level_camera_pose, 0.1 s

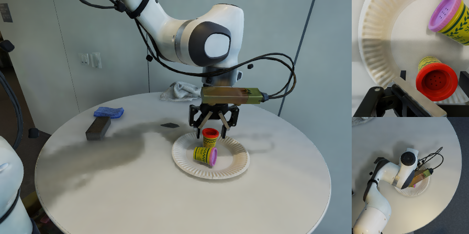R 115 296 482, -1 100 0, -100 -1 -5, 75. Camera 339, 1 43 90, 100 -2 0
R529574371499600500400499495075

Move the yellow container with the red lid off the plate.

R528573370499600500400500495075
